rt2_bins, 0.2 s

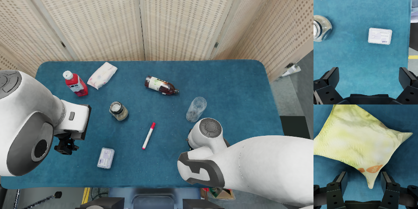R 331 -187 20, -2 -1 -100, -100 -8 2, 50. L 321 247 302, -1 2 -100, -100 4 2, 85. Camera 193 -20 870, 39 1 -92, 2 -100 0

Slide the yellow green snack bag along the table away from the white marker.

0 130 106 128 128 128 128 105 128 128 128 128 128 128 0
